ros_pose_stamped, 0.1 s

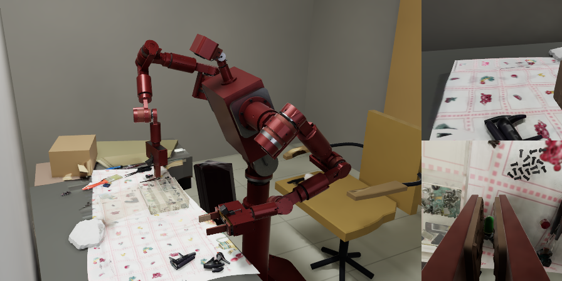R 422 -190 69, 0 0 -100, 23 -97 0, 4. L 377 421 148, 100 1 -7, 1 -100 -1, 74. Base. Camera 727 1545 869, -29 -89 -34, -95 31 0
right_pose: {position: {x: 0.4218, y: -0.1904, z: 0.0689}, orientation: {x: -0.993, y: -0.116, z: -0.001, w: 0.000}}
right_gripper: {position: 0.0043}
left_pose: {position: {x: 0.3773, y: 0.4207, z: 0.1481}, orientation: {x: -0.732, y: 0.001, z: -0.682, w: 0.005}}
left_gripper: {position: 0.0740}
base: {forward: 0.0000, left: 0.0000, turn_left: 0.000}

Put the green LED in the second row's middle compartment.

right_pose: {position: {x: 0.4276, y: -0.1710, z: 0.0750}, orientation: {x: -0.995, y: -0.096, z: -0.002, w: 0.000}}
right_gripper: {position: 0.0010}
left_pose: {position: {x: 0.3775, y: 0.4206, z: 0.1482}, orientation: {x: -0.732, y: 0.001, z: -0.681, w: 0.005}}
base: {forward: -0.0002, left: -0.0001, turn_left: 0.000}
